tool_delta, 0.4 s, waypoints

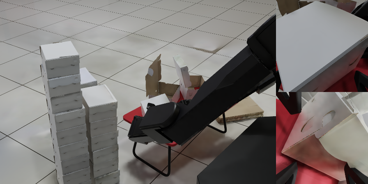R 142 832 1259, -92 38 11, -26 -78 56, 64. L 60 823 1200, 35 29 89, 93 1 -37, 98. Camera 871, -1 49 87, 100 1 0

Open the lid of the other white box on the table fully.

R496507495513524513494 L501500501500500500499
